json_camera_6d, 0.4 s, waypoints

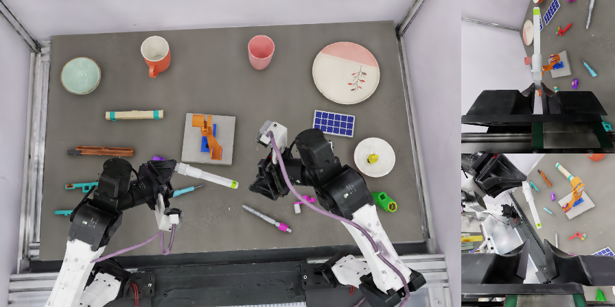R 59 61 1107, -80 -4 60, 48 -63 60, 31. L -136 34 1151, 76 -24 61, -28 72 63, 13. Camera 1441, 0 -26 -97
{"right": {"position": [0.059, 0.061, 1.107], "rotation": [-0.359, -0.773, -0.524, 0.483, -0.634, 0.604], "gripper": 0.031}, "left": {"position": [-0.136, 0.034, 1.151], "rotation": [0.585, 0.653, -0.480, -0.282, 0.719, 0.635], "gripper": 0.013}}

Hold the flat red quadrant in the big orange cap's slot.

{"right": {"position": [0.103, 0.086, 1.174], "rotation": [-0.116, -0.777, -0.619, 0.879, -0.371, 0.301], "gripper": 0.037}, "left": {"position": [-0.136, 0.034, 1.151], "rotation": [0.586, 0.653, -0.479, -0.284, 0.720, 0.634], "gripper": 0.000}}
